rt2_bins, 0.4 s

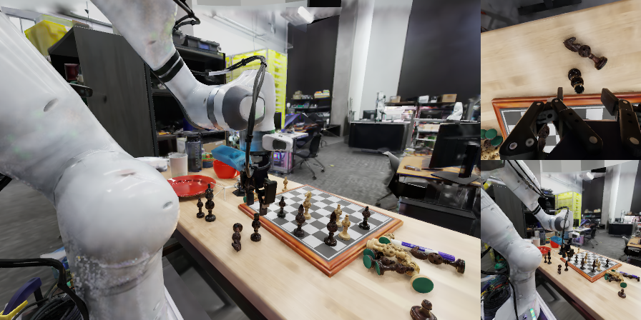R 328 43 98, 0 0 -100, 21 98 0, 58. Camera -33 -309 361, 64 73 -25, 75 -66 -1

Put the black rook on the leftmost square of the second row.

0 128 128 117 128 128 128 79
